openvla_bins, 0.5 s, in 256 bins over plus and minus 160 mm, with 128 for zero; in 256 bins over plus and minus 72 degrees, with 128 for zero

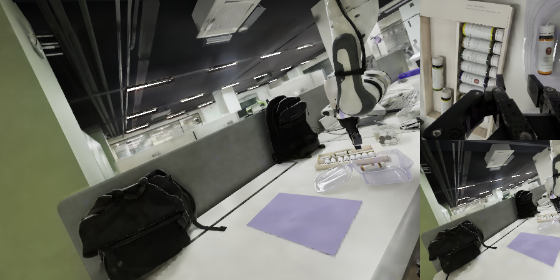R 647 19 758, 54 77 34, -31 55 -77, 28. Camera 430, -39 -92 -6

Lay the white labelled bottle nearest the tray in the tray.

130 132 86 134 122 122 89
